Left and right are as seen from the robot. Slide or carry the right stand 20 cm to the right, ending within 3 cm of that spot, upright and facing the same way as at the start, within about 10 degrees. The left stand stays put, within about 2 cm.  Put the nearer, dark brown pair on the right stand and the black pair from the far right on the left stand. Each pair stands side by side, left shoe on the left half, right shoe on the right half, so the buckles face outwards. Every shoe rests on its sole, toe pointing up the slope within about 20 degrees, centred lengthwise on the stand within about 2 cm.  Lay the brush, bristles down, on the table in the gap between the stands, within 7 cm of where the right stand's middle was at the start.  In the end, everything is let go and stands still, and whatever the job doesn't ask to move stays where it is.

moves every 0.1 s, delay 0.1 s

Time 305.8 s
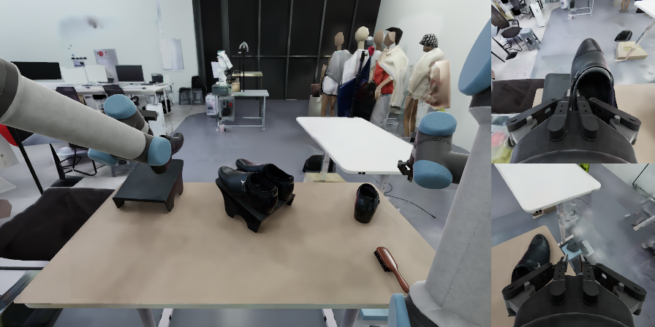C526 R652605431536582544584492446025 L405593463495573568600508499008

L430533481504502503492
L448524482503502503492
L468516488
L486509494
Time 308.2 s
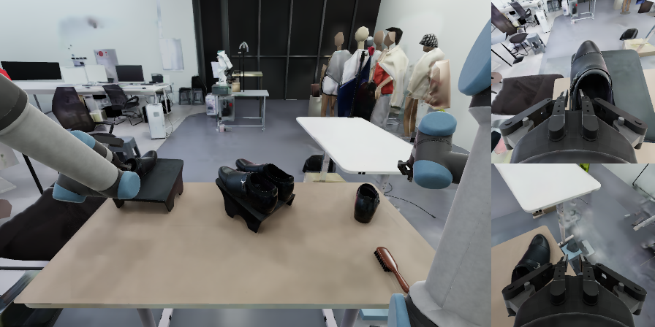C526 R652605431536582544584492446025 L379610454493569572599512497022

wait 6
L500495497
L501489495
L501484493
L502484493
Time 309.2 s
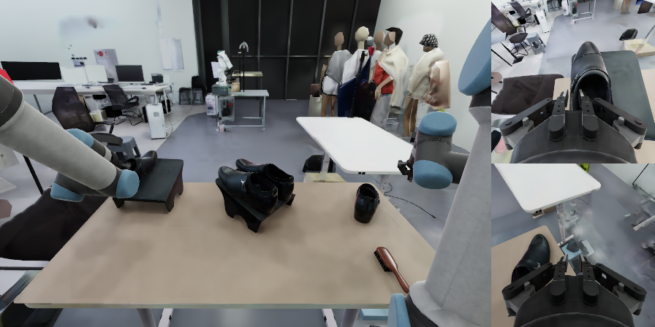C526 R652605431536582544584492446025 L379608453494569572599512498022

L503484493
L503489496
L503488496
L503487495
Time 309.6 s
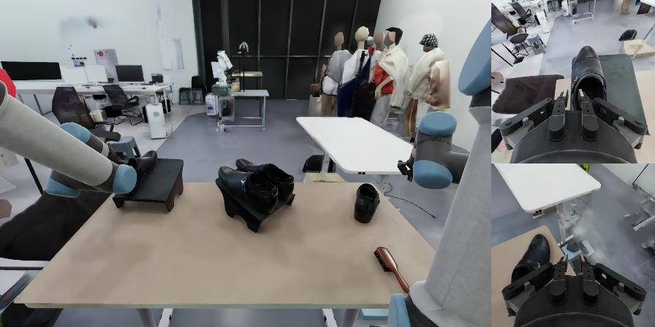C526 R652605431536582544584492446025 L379603451494569572599512498022

L503483493
L503483493
L503483493
L503488495
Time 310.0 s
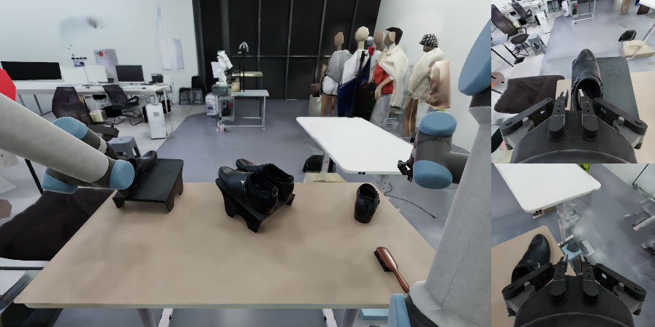C526 R652605431536582544584492446025 L380598449494569572599512498022

L502494498
L502498499
L502498500
L502499500
L502499500
hold
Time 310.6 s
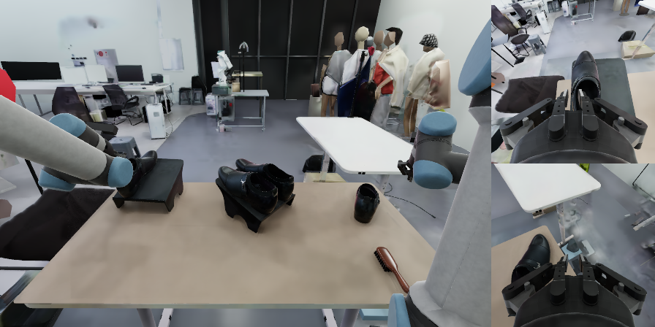C526 R652605431536582544584492446025 L380596448494569572599512498022

hold
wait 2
L495494494
L480479480
L462460458
